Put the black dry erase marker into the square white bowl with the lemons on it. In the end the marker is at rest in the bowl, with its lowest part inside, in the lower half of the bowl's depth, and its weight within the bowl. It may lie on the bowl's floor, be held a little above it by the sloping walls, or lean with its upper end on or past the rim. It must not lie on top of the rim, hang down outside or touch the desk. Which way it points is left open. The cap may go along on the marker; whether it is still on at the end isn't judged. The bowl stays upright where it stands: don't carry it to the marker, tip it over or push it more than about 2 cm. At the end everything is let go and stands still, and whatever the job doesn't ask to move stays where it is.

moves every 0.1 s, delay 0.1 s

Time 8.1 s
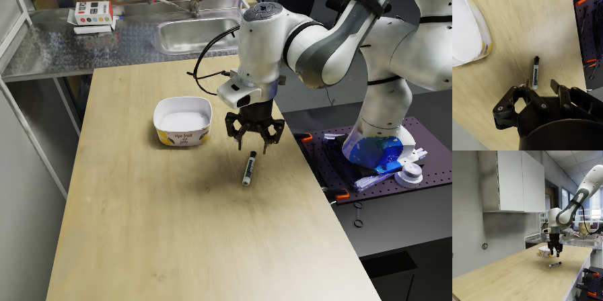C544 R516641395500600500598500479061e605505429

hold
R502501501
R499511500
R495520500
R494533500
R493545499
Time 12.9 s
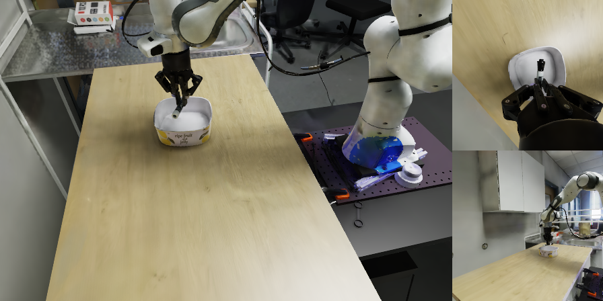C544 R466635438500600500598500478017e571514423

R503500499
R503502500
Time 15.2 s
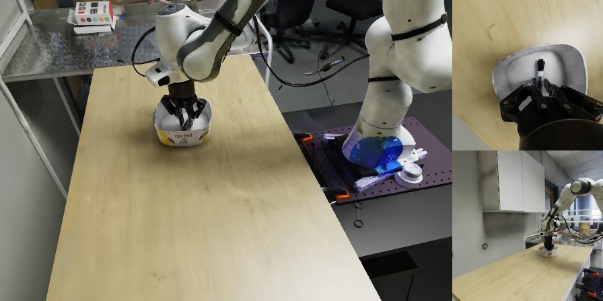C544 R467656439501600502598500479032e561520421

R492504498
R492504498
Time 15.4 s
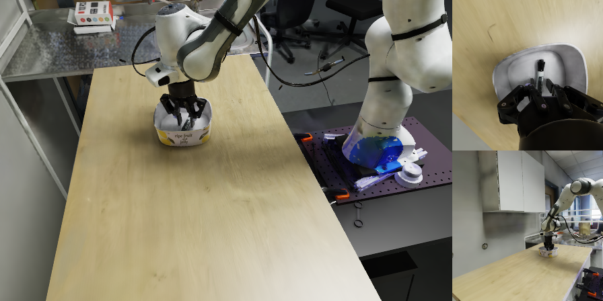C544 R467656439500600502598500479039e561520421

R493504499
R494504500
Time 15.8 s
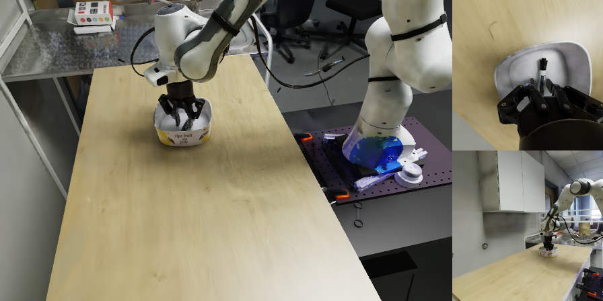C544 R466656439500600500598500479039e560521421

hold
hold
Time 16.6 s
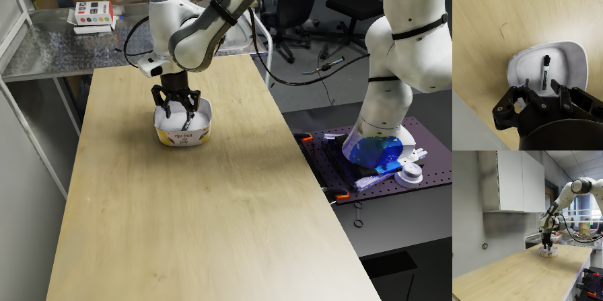C544 R462647438498600499598502480067e563518422

R514439502502502497516
R514455502502502497506
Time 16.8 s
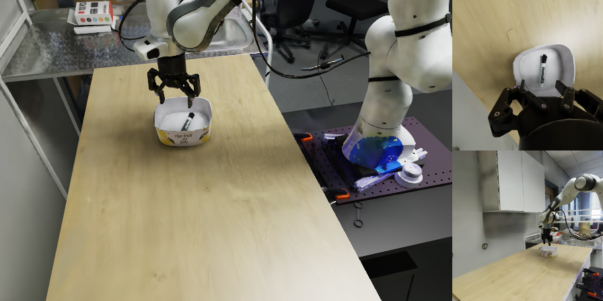C544 R462636438497600498598502480085e568515424

R514475503503502497500
R513489503503502497500
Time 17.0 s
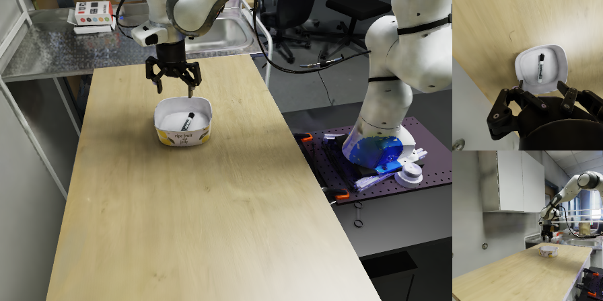C544 R462629438497600497598502480089e572513424

R512496504504502497500
R512498504504502496500
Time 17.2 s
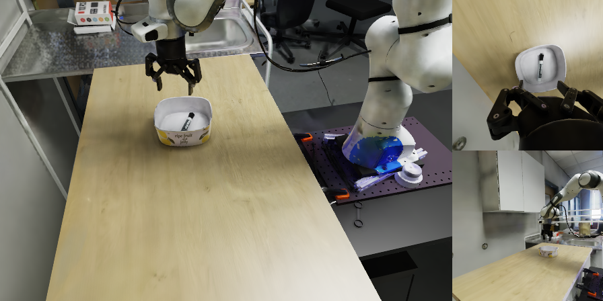C544 R462627438497600497598502480089e573513425

R512498503503502496500
R511498503503502497500
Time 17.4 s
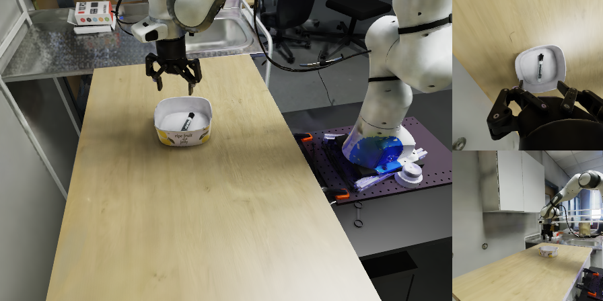C544 R463627438498600497598502479089e573513425

R509497502503501498500
R506496501
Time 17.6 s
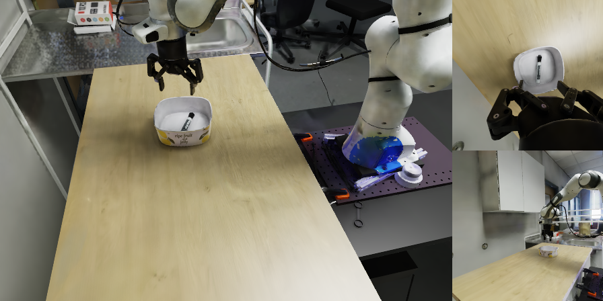C544 R464628439499600499598500479089e573513425

R505497499
R504498499
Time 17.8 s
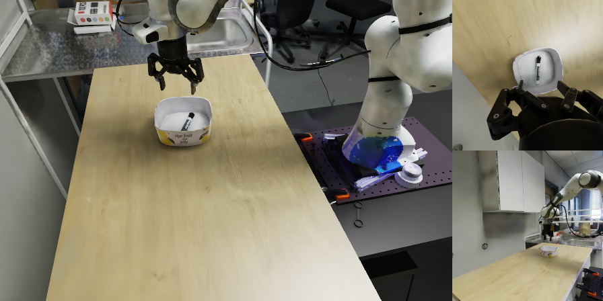C544 R464627439500600500598500478089e573513424

R503499500
R502501500
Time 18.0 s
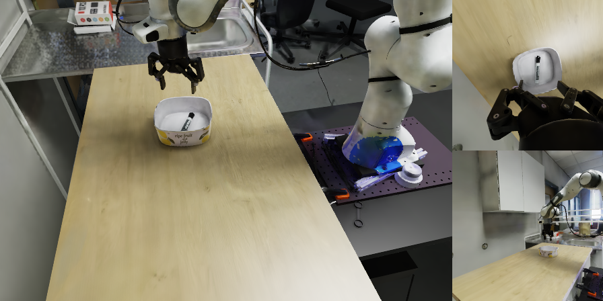C544 R465627439500600501598500478089e574512424

hold
hold
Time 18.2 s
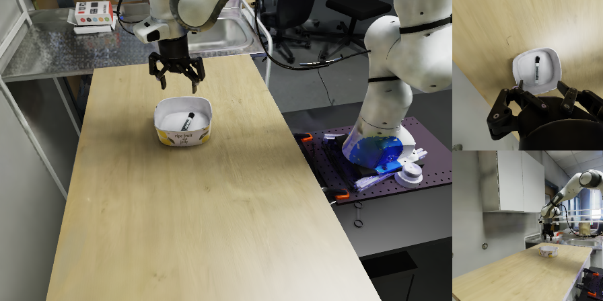C544 R465627439500600500598500478089e574512425

hold
hold
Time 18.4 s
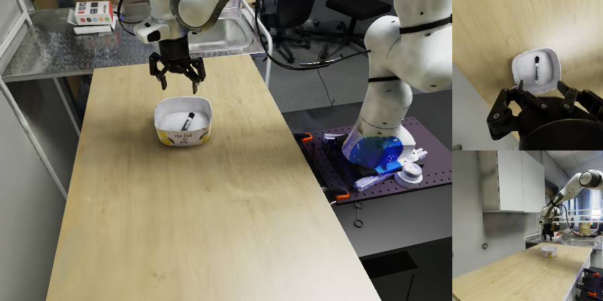C544 R466627439500600500598500478089e574512425

hold
hold
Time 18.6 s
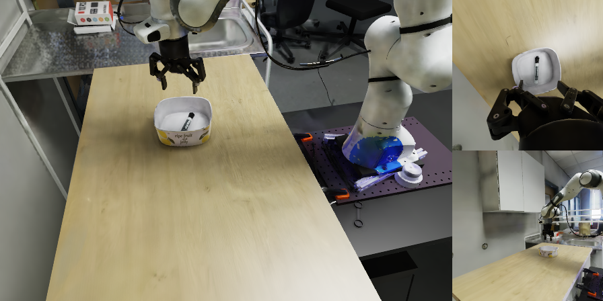C544 R466627439501600500598500478089e574512425

hold
hold
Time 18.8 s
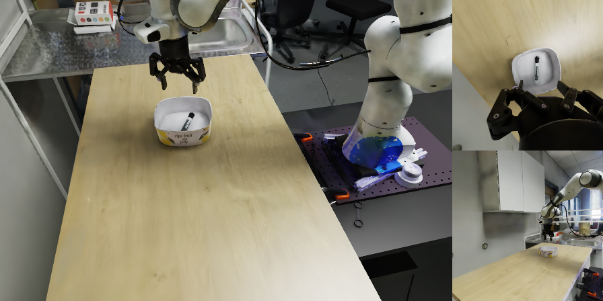C544 R466627439501600500598500478089e574512425

hold
hold
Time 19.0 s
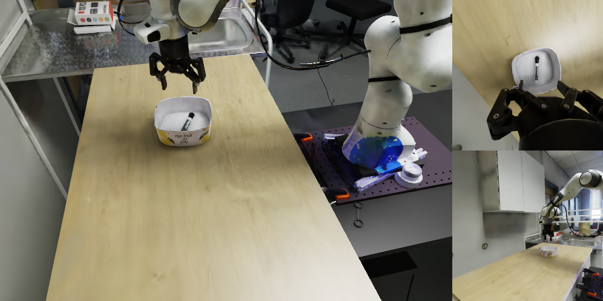C544 R466627439501600500598500478089e574512425

hold
hold
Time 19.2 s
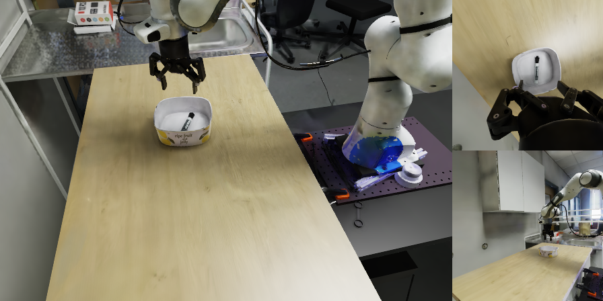C544 R466627439500600500598500478089e574512425

hold
hold
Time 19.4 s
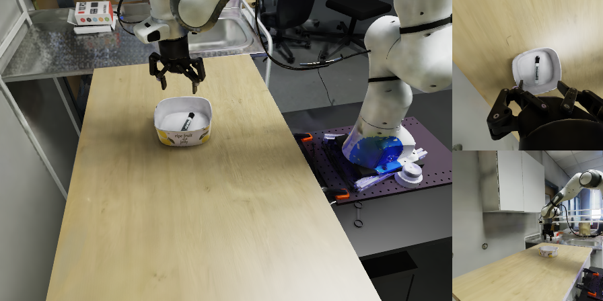C544 R465627439500600500598500478089e574512425

done
